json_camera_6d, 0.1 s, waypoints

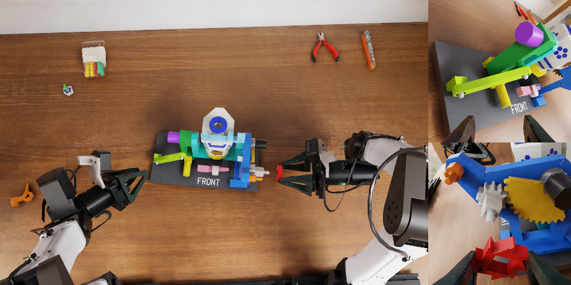R 161 71 825, -98 3 22, 10 -82 57, 38. L -175 74 833, 71 -45 53, 63 10 -77, 38. Camera 906, 1 -36 -93
{"right": {"position": [0.161, 0.071, 0.825], "rotation": [-0.197, -0.575, -0.794, 0.100, -0.818, 0.567], "gripper": 0.038}, "left": {"position": [-0.175, 0.074, 0.833], "rotation": [-0.294, -0.887, -0.357, 0.635, 0.099, -0.767], "gripper": 0.038}}

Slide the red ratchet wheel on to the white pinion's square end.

{"right": {"position": [0.150, 0.072, 0.812], "rotation": [-0.149, -0.550, -0.822, 0.094, -0.835, 0.541], "gripper": 0.024}, "left": {"position": [-0.174, 0.074, 0.833], "rotation": [-0.298, -0.884, -0.360, 0.634, 0.098, -0.767], "gripper": 0.038}}
